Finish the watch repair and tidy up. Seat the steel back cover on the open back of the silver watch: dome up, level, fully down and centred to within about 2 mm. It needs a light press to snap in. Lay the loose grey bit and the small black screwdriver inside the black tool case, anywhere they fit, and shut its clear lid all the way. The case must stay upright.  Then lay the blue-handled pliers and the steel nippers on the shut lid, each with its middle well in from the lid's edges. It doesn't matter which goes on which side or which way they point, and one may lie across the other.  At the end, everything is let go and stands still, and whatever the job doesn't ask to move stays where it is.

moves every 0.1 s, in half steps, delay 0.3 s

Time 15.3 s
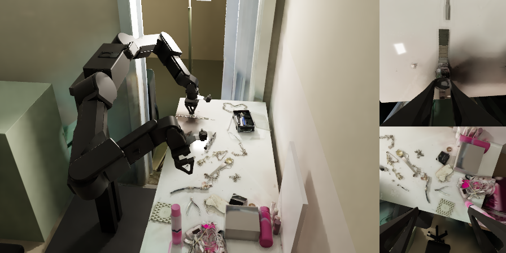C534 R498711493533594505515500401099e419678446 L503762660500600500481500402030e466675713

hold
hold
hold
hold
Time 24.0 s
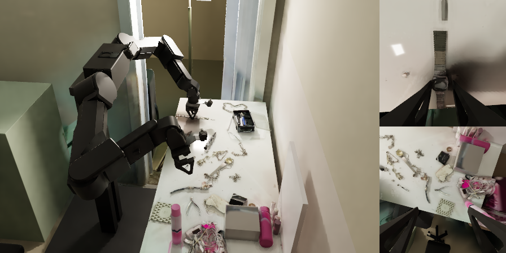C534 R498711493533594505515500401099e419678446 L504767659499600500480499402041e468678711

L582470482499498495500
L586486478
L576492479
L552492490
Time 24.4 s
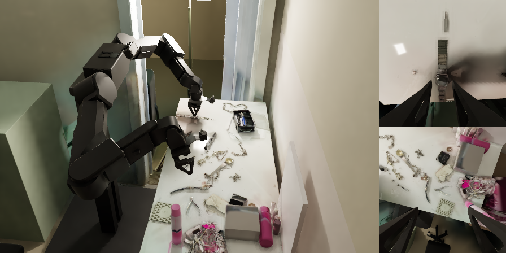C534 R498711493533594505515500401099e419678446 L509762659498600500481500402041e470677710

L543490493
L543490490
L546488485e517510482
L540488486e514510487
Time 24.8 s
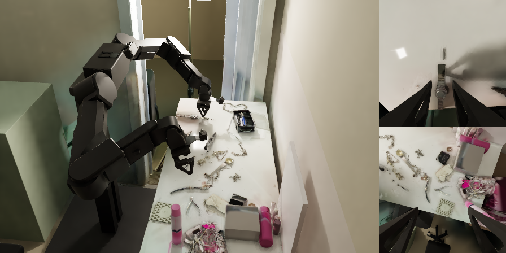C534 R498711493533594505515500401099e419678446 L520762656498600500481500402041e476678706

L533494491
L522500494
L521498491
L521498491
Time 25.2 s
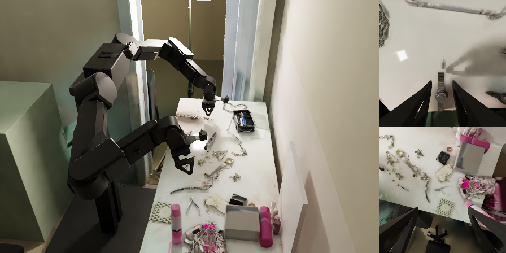C534 R498711493533594505515500401099e419678446 L526760654500600500482499402041e478679704

L524494491
L523492492
L520490493
L516490493
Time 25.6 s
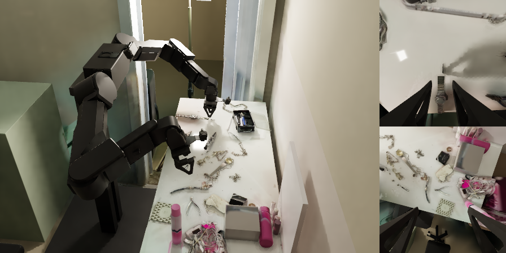C534 R498711493533594505515500401099e419678446 L528761654498600500482499402041e480680702

L513490494
L513488494
L513488494
L510492494
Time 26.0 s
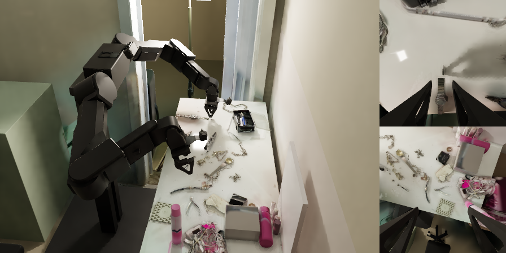C534 R498711493533594505515500401099e419678446 L529761654498600500482500402041e480680702

L505496496
L504498498
L503498499
hold
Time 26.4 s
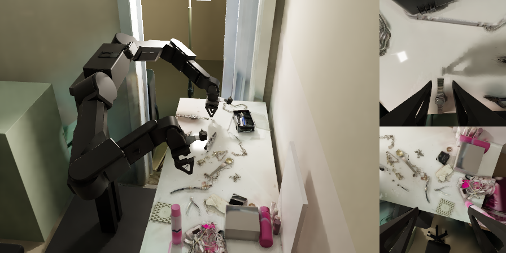C534 R498711493533594505515500401099e419678446 L530760653499600500482500402041e481680701

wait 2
L501514498500496500490
L499526497500496500490
L495536497
L487536499500496504500
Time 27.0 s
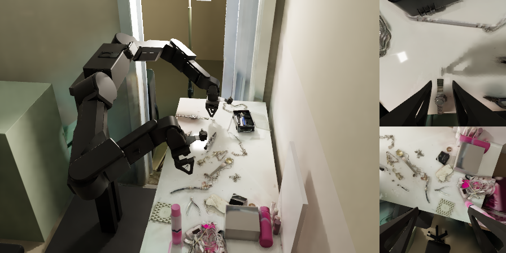C534 R498711493533594505515500401099e419678446 L531760653500600500482500402038e481680701

L482536503501496505500
L484532500
L484530500
L483530502
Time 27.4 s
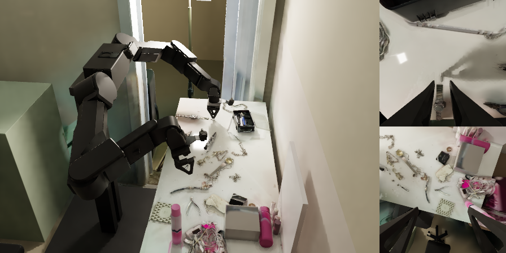C534 R498711493533594505515500401099e419678446 L533763652502600500484500401030e482682700

L482530503
L483528502
L484528500
L483524502
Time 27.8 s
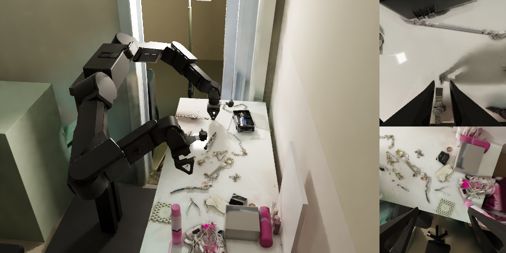C534 R498711493533594505515500401099e419678446 L533765652502600500485500401030e482683699

L482520503
L480518502
L482518503
L482518503
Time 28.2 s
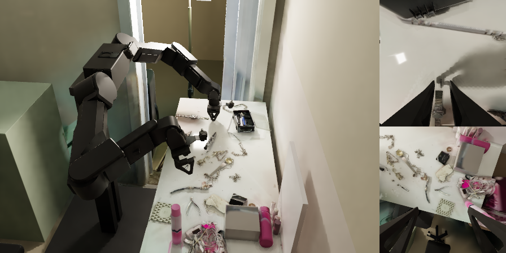C534 R498711493533594505515500401099e419678446 L533767652502600500485500401030e483684698

L487514502
L493506500
L495506501
L495506501
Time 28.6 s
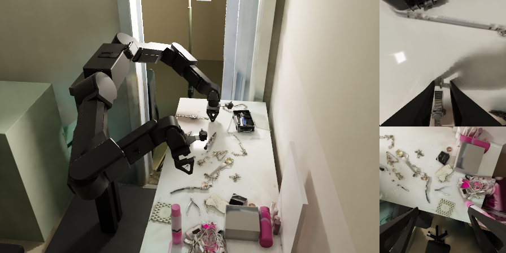C534 R498711493533594505515500401099e419678446 L532768652501600500485500401030e482684698

L495506501
L495506501
L495506501
L495506501
L495506501
L495506501
L495506501
L495506501500500500476
L495506501500500500476
L492506502501500503489
L493500500
L493500500
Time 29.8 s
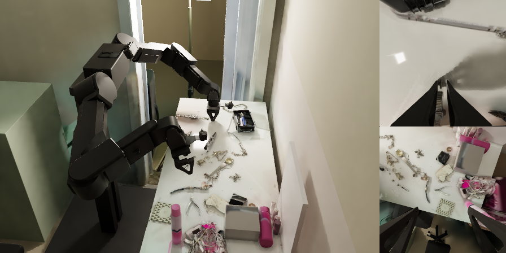C534 R498711493533594505515500401099e419678446 L532768652501600500485500401010e482684698

L493500500
L495480501
L495460501
L514450499500510496500
L531442502499520490500
L552444509501528487500
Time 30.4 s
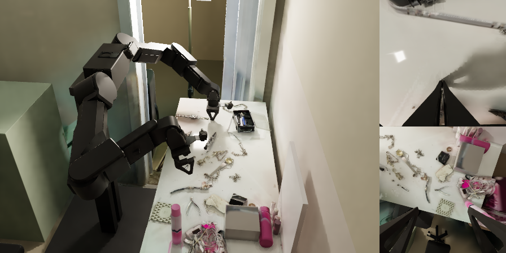C534 R498711493533594505515500401099e419678446 L531768652500600500485500401003e482685698

L558454515502532485500
L563464520503532486500
L567466524505530487500
L569464521505530487500
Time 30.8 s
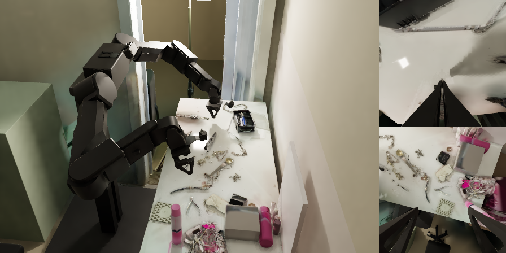C534 R498711493533594505515500401099e419678446 L532763649500600499470499405003e483681699

L570462515505532487500
L571464508505532487500
L571466501503532486500
L570466503505532487500
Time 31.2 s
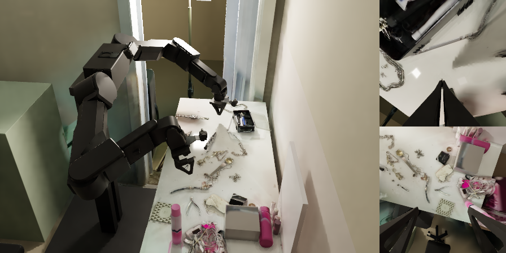C534 R498711493533594505515500401099e419678446 L541759652505600500442503418003e485677698

L569466507507532488500
L573466505505532487500
L573468505505532487500
L572470507508530486500e529486466
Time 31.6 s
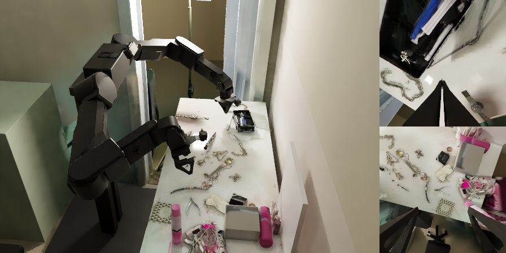C534 R498711493533594505515500401099e419678446 L549757653510599500425508435003e489674695

L570470506510530487500e528486463
L564470500504528489500
L564466500504522489500
L557466505506516490500
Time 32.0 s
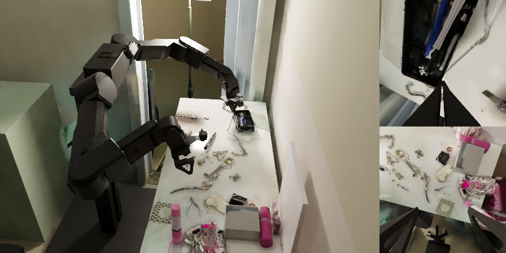C534 R498711493533594505515500401099e419678446 L560756654516599502409515462003e495672688

L539472504505508491500
L532474500502508492500
L532472500502512492500
L538470499502510492500
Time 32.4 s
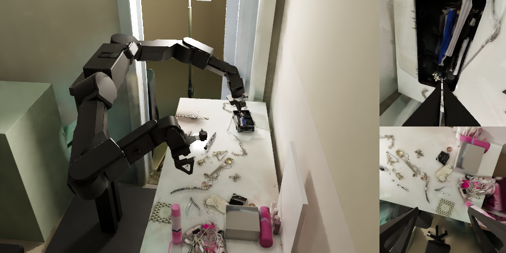C534 R498711493533594505515500401099e419678446 L568755654520598502405520478003e499671682

L537468496502510492500
L536470498504510493500
L535472499504510493500
L532470497502506492500
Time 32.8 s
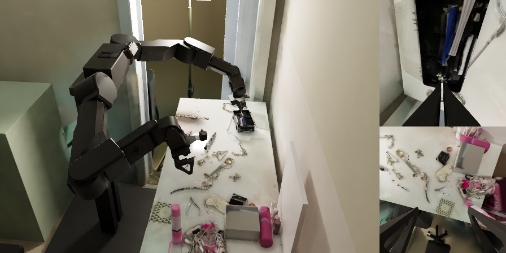C534 R498711493533594505515500401099e419678446 L570755654522598501403522486003e501670679

L524470498501502494500
L520470498
L520472498
L521470496499500495500
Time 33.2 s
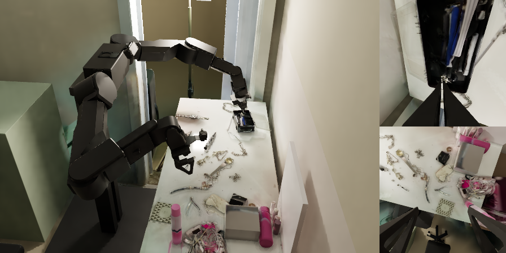C534 R498711493533594505515500401099e419678446 L573755654523597502403523492003e503669676

L519470495499500495500
L516478496
L506490497
hold
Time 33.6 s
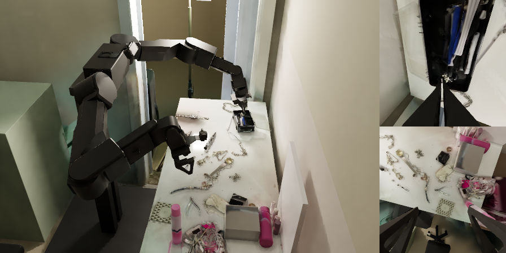C534 R498711493533594505515500401099e419678446 L573755654523597502403523492003e503668676

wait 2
L508512502
L514524503
L512530507
L505532507
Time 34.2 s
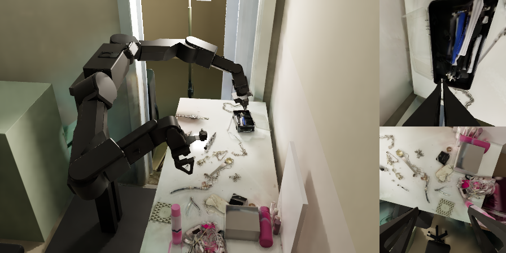C534 R498711493533594505515500401099e419678446 L575752654525597502403525492003e503667675

L498528512
L491530511
L489534507
L489538503
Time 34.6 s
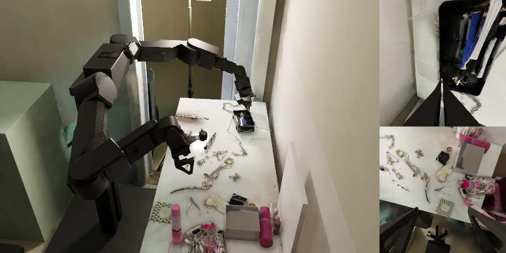C534 R498711493533594505515500401099e419678446 L580753654527596500404527492003e505668670

L490538501
L491538504
L490532506
L489526507
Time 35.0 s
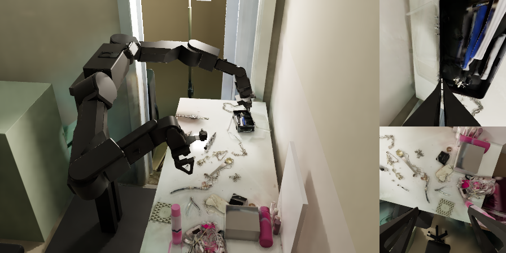C534 R498711493533594505515500401099e419678446 L580756654527596501404527492003e506669668

L487520506
L488520505
L487520502
L486520504
